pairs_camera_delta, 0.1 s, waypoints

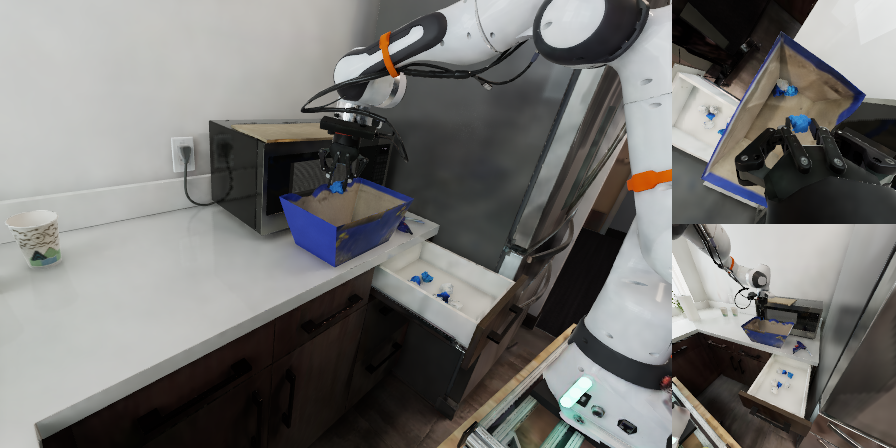R 5 -108 915, -18 93 31, -97 -23 12, 39. Camera 496, 13 -90 -43

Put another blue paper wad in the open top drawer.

position x=+13 y=-5 z=-5 rotation rx=-0.3 ry=+1.1 rz=-1.3 grip=-39
